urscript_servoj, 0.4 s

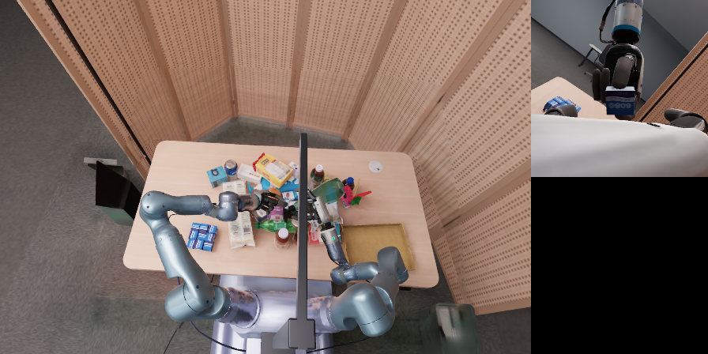R joints 36 -107 7 -76 -85 89 41, 389 -51 294, -4 99 11, 79 -4 61, 93, tips -34 72 129, -47 156 131, -46 75 91, -54 66 72, -70 68 55. L joints -67 -65 -42 -109 -63 42 28, 390 -10 295, 2 -99 -13, 63 11 -77, 32, tips -4 93 118, 12 124 139, 18 75 88, 38 80 89, 57 85 83. Camera -96 35 1308, 51 3 -86, 7 -100 1
servoj([0.6263, -1.8626, 0.1296, -1.3198, -1.4896, 1.5604, 0.7152]) # right
rq_move(18) # right
set_thumb([-0.034, 0.072, 0.129]) # right
set_index([-0.047, 0.156, 0.131]) # right
set_middle([-0.046, 0.075, 0.091]) # right
set_ring([-0.054, 0.066, 0.072]) # right
set_little([-0.070, 0.068, 0.055]) # right
servoj([-1.1608, -1.1387, -0.7250, -1.8940, -1.1004, 0.7260, 0.4910]) # left
rq_move(173) # left
set_thumb([-0.004, 0.093, 0.118]) # left
set_index([0.012, 0.124, 0.139]) # left
set_middle([0.018, 0.075, 0.088]) # left
set_ring([0.038, 0.080, 0.089]) # left
set_little([0.057, 0.085, 0.083]) # left

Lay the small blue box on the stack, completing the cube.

servoj([0.5249, -1.6790, 0.0648, -1.2308, -1.5493, 1.6132, 0.9944]) # right
rq_move(0) # right
set_thumb([-0.034, 0.073, 0.128]) # right
set_index([-0.047, 0.155, 0.131]) # right
set_ring([-0.054, 0.066, 0.071]) # right
servoj([-1.0151, -0.8869, -0.6545, -2.0354, -0.9087, 0.6995, 0.6926]) # left
rq_move(226) # left
set_thumb([-0.004, 0.093, 0.119]) # left
set_index([0.012, 0.125, 0.139]) # left
